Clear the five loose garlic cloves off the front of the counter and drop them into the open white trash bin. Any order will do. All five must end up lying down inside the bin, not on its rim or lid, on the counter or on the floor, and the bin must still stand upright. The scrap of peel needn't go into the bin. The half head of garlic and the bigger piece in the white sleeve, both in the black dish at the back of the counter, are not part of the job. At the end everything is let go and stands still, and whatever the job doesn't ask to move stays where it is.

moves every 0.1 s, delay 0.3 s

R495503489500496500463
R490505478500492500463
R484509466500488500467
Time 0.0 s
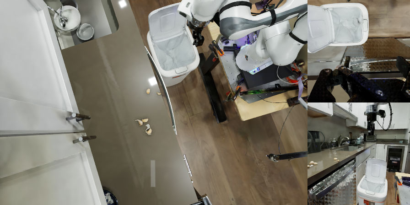C583 R543738358500600503527503404087e662657362

R479511458499485500478
R478510457499485500488
R476509457499486499500
R474508457499486499500
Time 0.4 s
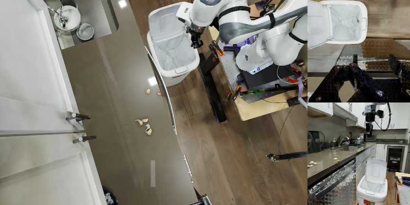C583 R541741351499600504535504406052e660657362

R473508456499486499500
R477505464499489500500
R477506464499489500500
R476506462499488500500
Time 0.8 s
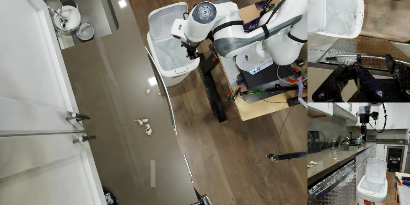C583 R535744339499600503547503412050e652655360

R475506457498487499500
R478505464499489499500
R477506462499489499500
R476507461499488499500
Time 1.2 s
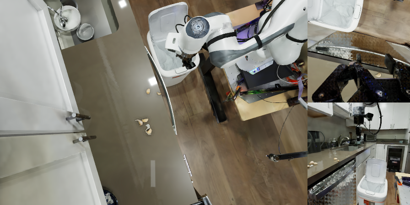C583 R530747328499600503556503417050e645654357

R474508456498487500500
R477506463498489500500
R477506462499489499500
R476506460499488499500
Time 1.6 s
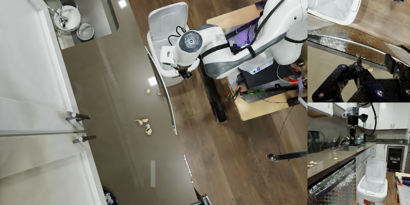C583 R525749318499600503564503423050e637654354

R474507455499487499500
R477506462498489499500
R476507461498489499500
R475507460498488500500
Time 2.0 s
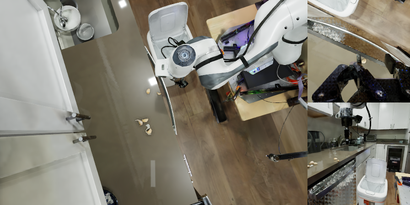C583 R520752307499600503572503430050e630655349

R474508455498487500500
R478506461499489500500
R477507459499489499500
R475507458499488499500
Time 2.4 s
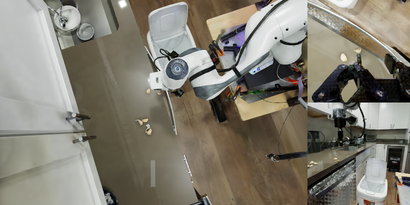C583 R515755297499600502579502438050e622657345

R473507455499487499500
R478506462499489499500
R478507461499489498500
R478507460499488498500
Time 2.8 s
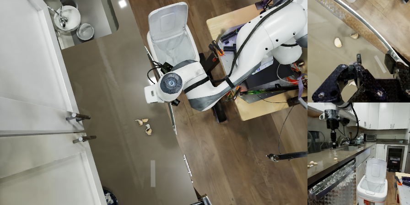C583 R510758286498600502585502447050e614661339

R476507456499487498500
R480505463499489498500
R480506462500489498500
R479506460500488498500
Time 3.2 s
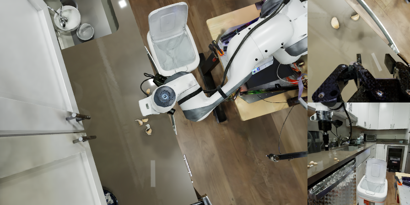C583 R505761275498600501590502456050e607665334

R477506458500487498500
R479505463500489498500
R480505467501490498500
R481504472501492499500
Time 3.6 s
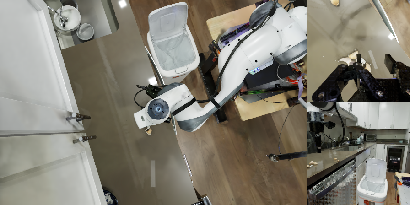C583 R500763264498600500594501465050e600671328

R483502475501493499500
R485501479501494500500
R487500482501494500500
R488500486501495500500
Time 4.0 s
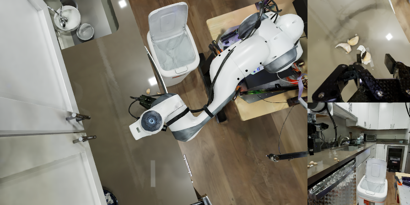C583 R496766255500600499596500471050e594677323

R490499488501496500500
R491499490502496500500
R492498490502496499500
R492498490502496499500
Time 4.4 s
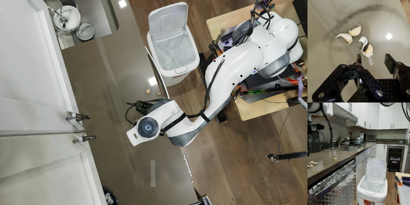C583 R494767250499600499597500474050e591682321

R493498492501496500500
R493498495501497500500
R495498498501497500500
R496497499
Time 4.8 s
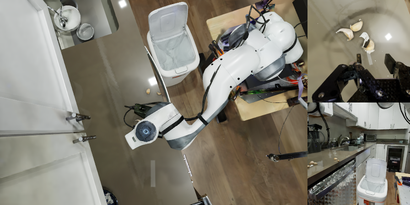C583 R492767248500600499597500476050e589684319

R497496500
R498496500
R498496500
R498498500
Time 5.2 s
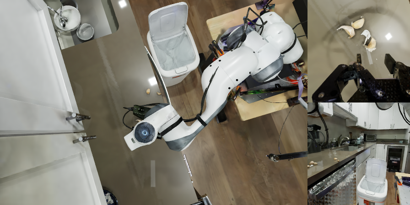C583 R491768247500600499597500477050e588686318

hold
hold
hold
hold
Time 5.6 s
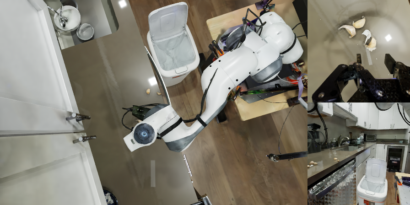C583 R491766247500600500598500478050e588687318

hold
hold
hold
hold
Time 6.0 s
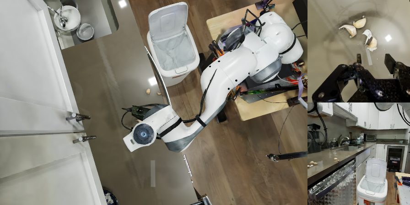C583 R491767247500600500598500478050e588687318

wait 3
R506513503500508500500
R510524506500514500500
R510525506500515500500
R508528505500511501500
R506524504500508501500
R504522503499506502500
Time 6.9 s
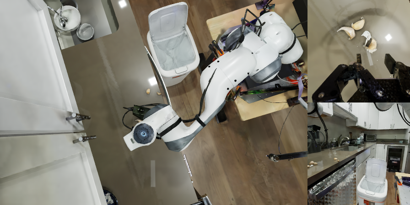C583 R492771248501600501596499472050e587687318

R502519502499505502500
R501517502499504502500
R501515502500504501500
R500514502500504501500
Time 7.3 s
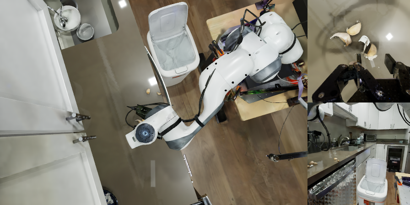C583 R493778248501600501595499469050e587687318

R499513501499504502500
R498512501499504502500
R498511501499504502500
R499509502500504502500
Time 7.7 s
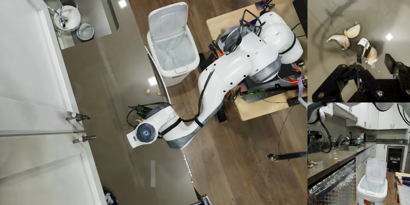C583 R494781248502600501595499469050e587687318

R498508501500504502500
R498506501500504502500
R498505501499504502500
R498505501499504502500
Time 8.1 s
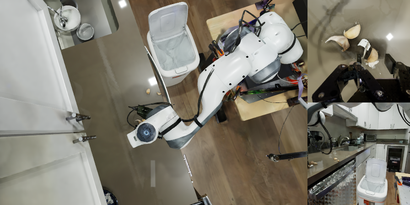C583 R494783248501600501595499469050e587688318

R498505501500504502500
R500504502500504501500
R501502501500503501460
R501500500500501500460
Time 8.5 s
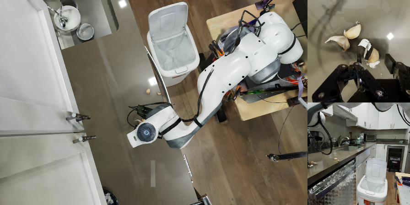C583 R493784248501600500595500468050e587688318

R502498499500500500460
R502497499500500500464
R502497499500500500474
R502498500499500500480
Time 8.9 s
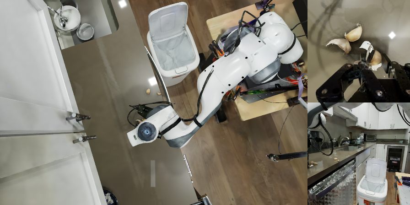C583 R493785249500600501594500466026e587688317

R501498500499500499480
R501499501499500499480
hold
hold
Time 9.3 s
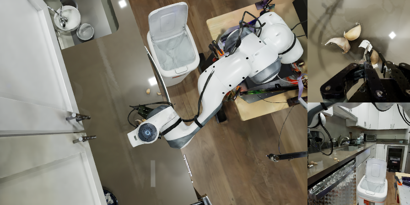C583 R493785248499600500594501466020e587688317

hold
hold
hold
hold
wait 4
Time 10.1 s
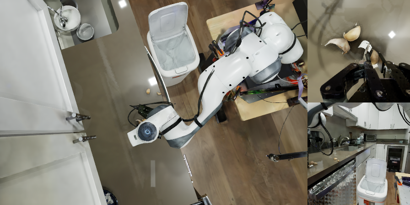C583 R493785249500600500594500465020e588687317

hold
R501488499
R501476499
R504460507
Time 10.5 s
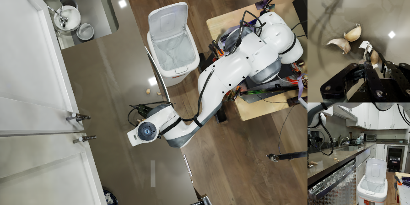C583 R493785249500600500594500465020e588687317

R506448514
R509454527
R513466537
R518479544
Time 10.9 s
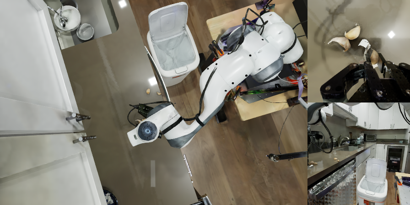C583 R494776250500600500594500466020e590684320

R517491536
R517495536
R517497537
R517498542
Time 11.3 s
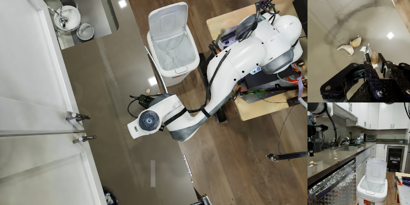C583 R496767261501600500594499466020e595676325

R513498534
R513498536
R514498538500499502490
R515499543
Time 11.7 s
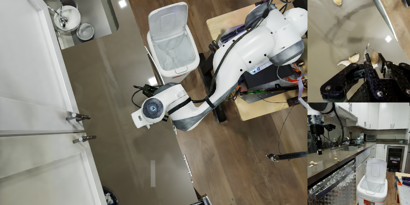C583 R501766270502600501594499466020e599671330

R511499535
R511499537
R512499538
R513499542
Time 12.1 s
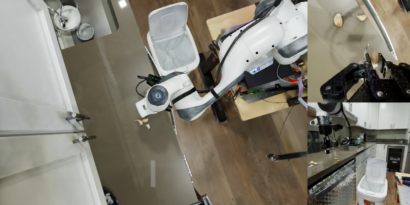C583 R505766281502600501594499467020e605666335

R509499534
R510498535
R510498537
R512498542
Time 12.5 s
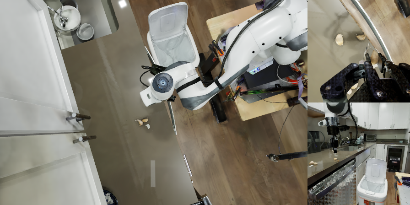C583 R510766294502600502594499467020e612661340

R508498533
R509498534498500503490
R509498536498500503490
R511498541
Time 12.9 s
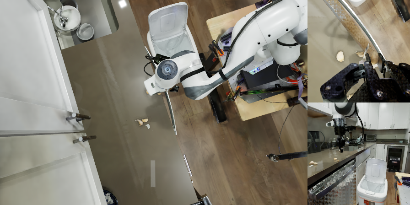C583 R513766304502600502594498467020e617659344

R507497533
R508498534
R508500536
R509502541499499502490
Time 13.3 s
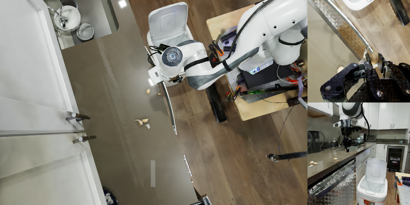C583 R518767316502600501594499467020e623657348

R506501533
R506504534
R506506535
R507510540
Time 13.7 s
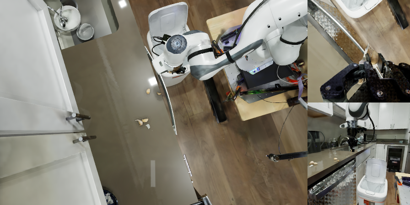C583 R522768327502600500595498468020e628655351

R504507534
R504510535501500503490
R504513535501499503490
R505518540501499503490
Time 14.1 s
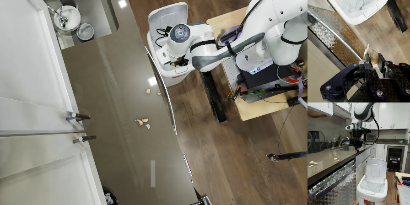C583 R525771335503600499595497468020e631655353

R502514533502499503490
R502518533502499503490
R502521532502499503490
R503526536502499503490
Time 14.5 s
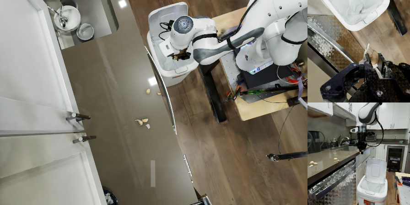C583 R530777346502600498595497468020e633655355

R500520530502499503490
R498525530502499502490
R497529529502499502490
R497536531502499502490
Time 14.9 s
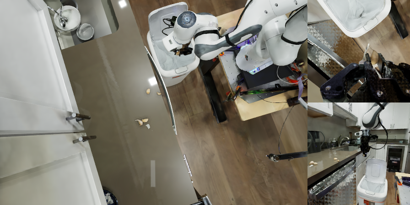C583 R533782353502600498595498468020e633655356

R495530526
R495533525
R494535524
R494540526
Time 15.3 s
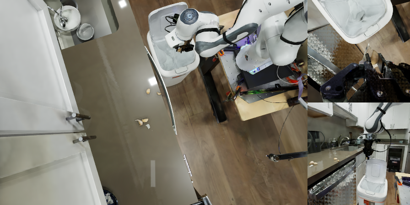C583 R536792361501600499595499469020e630655357

R493533522
R494535524
R493537524
R494542527502499501490
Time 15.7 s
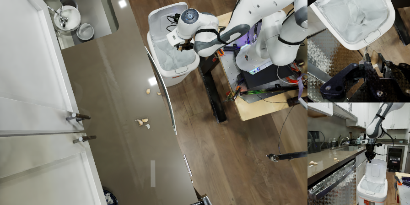C583 R538802366501600498595499469020e623657356

R494534524
R494537525
R493538525
R493541525
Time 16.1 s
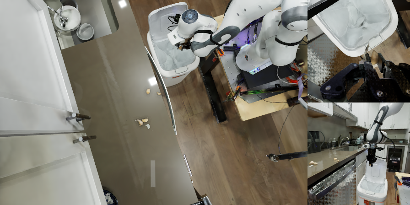C583 R540812372501600498595499469020e614659356

R492535522
R490533520
R488529518
R486526516
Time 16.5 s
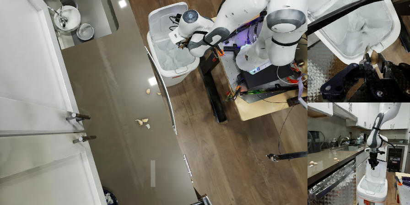C583 R543822377501600499595499469020e605663356

R486523515
R486520513
R486518511
R486516510
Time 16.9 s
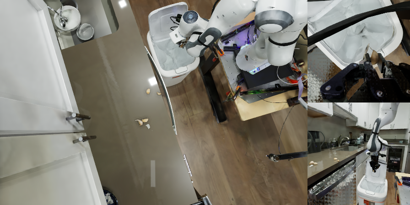C583 R544828380501600499595499469020e599667358

R486515509
R486514509
R487514509
R486511508
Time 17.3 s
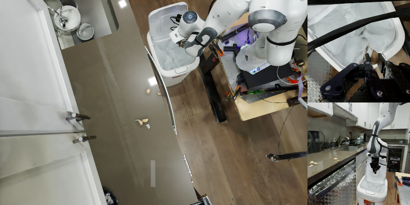C583 R544832382502600500595498469020e595669360

R486509507501500502521
R486507506501500502520
R486505505501499502520
R486505505500499502512
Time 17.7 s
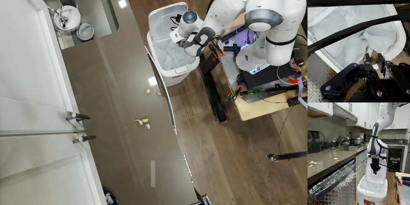C583 R544834383502600500595498469020e593671361

R486505505
R488505505
R492504504
R496503502
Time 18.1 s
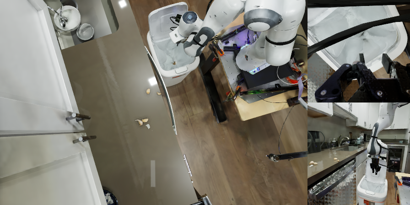C583 R543834384500600500595500470040e592672361

R498501500
hold
R501498499
R501498499
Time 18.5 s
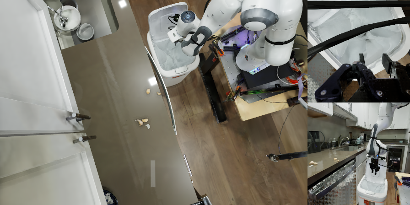C583 R541836385500600500595500470040e591673362

R501498499
R501498499
R501498499
R501498499
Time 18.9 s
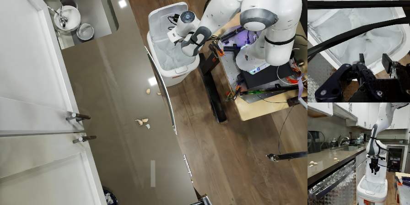C583 R541836385500600500595500470040e590673362

R502498499
R502498499
R502498499
R502498499
R502498499
R501498499
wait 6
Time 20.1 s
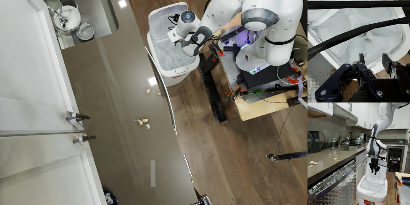C583 R541835385500600500595500470040e591672362

R498490496
R495479492
R492461485
R491447480
R490433475
R491426473
R492422472500501499500
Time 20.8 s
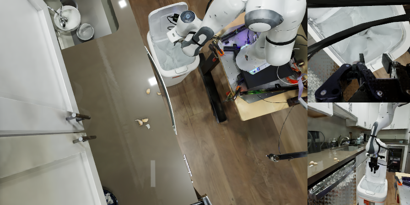C583 R538829382499600500596501472040e597668359

R493422473
R493424474
R491426474
R485430471502502498500
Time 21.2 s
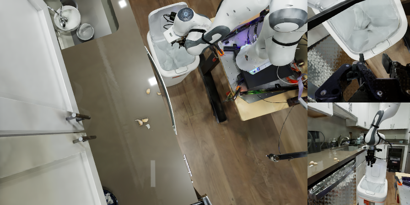C583 R533810374498600499596501473040e611661356

R480433467502501498500
R475441460503501498500
R471448456503501498500
R471462458503502497500
